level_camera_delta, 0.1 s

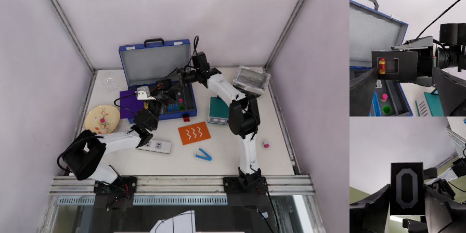R -60 701 580, -97 25 -5, 23 79 -57, 46. L -67 688 542, 18 -25 95, 83 -48 -28, 84. Camera 962, -2 86 50, 100 3 0

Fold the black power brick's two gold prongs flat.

R497499496500498501454 L512493499502504499499
